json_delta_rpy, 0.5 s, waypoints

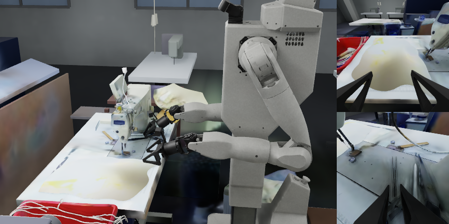R 544 -180 24, 76 36 -54, 42 -91 0, 25. L 450 249 117, 93 1 -36, 1 -100 0, 89. Camera 141 1729 869, 14 -93 -34, -99 -14 0

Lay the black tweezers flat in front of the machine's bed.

{"right": {"position": {"x": 12.7, "y": 7.4, "z": -7.8}, "rotation": {"roll": -0.3, "pitch": 0.1, "yaw": 0.2}, "grip": 0.27}, "left": {"position": {"x": 0.2, "y": 2.2, "z": 0.1}}}
